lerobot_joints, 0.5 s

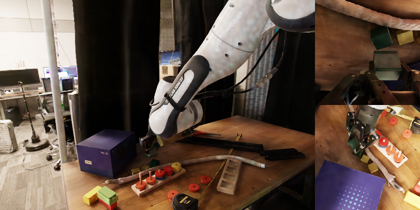R joints 10 24 -11 -120 3 170 6, 695 -18 72, 43 -7 -90, 15 99 0, 37. Camera 129 459 442, 71 -66 -23, -69 -72 -6
{"j1.pos": 9.7, "j2.pos": 23.5, "j3.pos": -10.7, "j4.pos": -119.6, "j5.pos": 3.2, "j6.pos": 169.8, "j7.pos": 5.9, "grip.pos": 46}

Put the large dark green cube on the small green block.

{"j1.pos": 12.0, "j2.pos": 21.4, "j3.pos": -12.8, "j4.pos": -125.9, "j5.pos": 2.2, "j6.pos": 179.2, "j7.pos": 7.2, "grip.pos": 0}
